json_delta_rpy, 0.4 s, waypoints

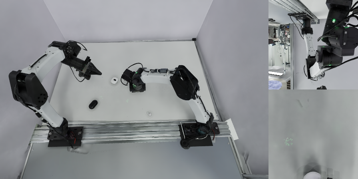R 285 -34 22, 27 0 -96, 2 -100 0, 32. L 257 173 262, -26 -88 -39, 96 -29 1, 0. Camera -197 -12 876, 49 0 -87, -3 -100 -2

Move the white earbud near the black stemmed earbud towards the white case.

{"right": {"position": {"x": 4.3, "y": 0.2, "z": -5.5}, "rotation": {"roll": 0.1, "pitch": -0.3, "yaw": 1.0}}, "left": {"position": {"x": -0.7, "y": 0.2, "z": 0.8}, "rotation": {"roll": 0.2, "pitch": 0.0, "yaw": -0.9}}}
